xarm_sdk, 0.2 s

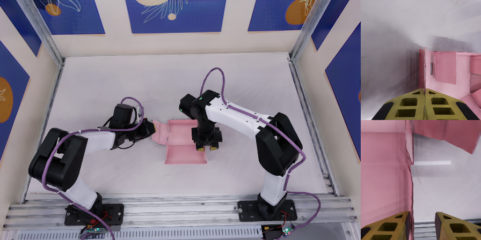R 210 -101 90, -16 -8 -98, 1 -100 8, 25. L 320 105 44, 40 -62 -67, 0 -73 68, 1. Camera -178 -5 964, 51 0 -86, -2 -100 -1
right.set_servo_cartesian([210.0, -101.1, 90.1, 175.4, 9.5, -0.1])
right.set_gripper_position(228)
left.set_servo_cartesian([319.9, 105.2, 44.0, 134.4, -17.4, 16.6])
left.set_gripper_position(7)

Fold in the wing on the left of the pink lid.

right.set_servo_cartesian([215.4, -90.1, 85.2, 176.9, 7.1, 0.7])
right.set_gripper_position(236)
left.set_servo_cartesian([319.9, 105.2, 44.0, 134.5, -17.4, 16.6])
left.set_gripper_position(0)
